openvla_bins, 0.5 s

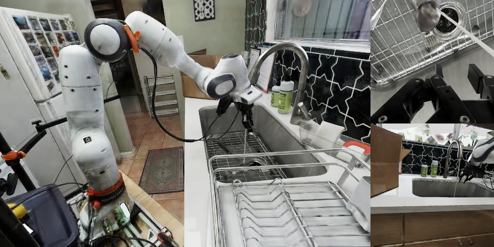R 301 16 837, 39 76 51, 32 -64 70, 40. Camera 707, -12 -89 -44

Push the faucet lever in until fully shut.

168 92 92 123 92 74 114
